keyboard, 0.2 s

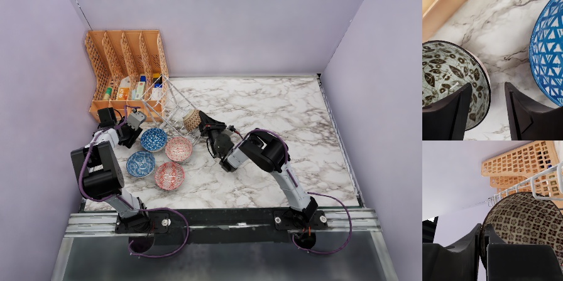R -39 810 593, -25 -13 96, -43 90 1, 8. L -361 897 529, 15 79 59, 81 25 -54, 45. Camera 941, 0 87 50, 100 0 0

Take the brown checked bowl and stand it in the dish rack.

R> f1 l1 z37 L> d1 s1 x45
